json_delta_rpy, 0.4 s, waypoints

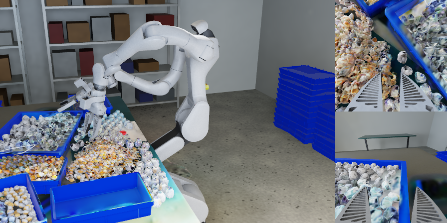R 514 -217 118, 89 2 -46, 1 -100 -3, 119. L 331 167 100, 24 -2 -97, 67 -72 18, 47. Base. Camera 238 1856 816, -17 -92 -34, -98 18 0

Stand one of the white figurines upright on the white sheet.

{"right": {"position": {"x": -0.2, "y": 0.0, "z": -0.1}, "rotation": {"roll": 0.0, "pitch": -0.1, "yaw": 0.0}}, "left": {"position": {"x": 0.1, "y": 0.0, "z": 0.0}, "grip": 0.40}, "base": {"forward": 19.6, "left": -1.8, "turn_left": -0.3}}
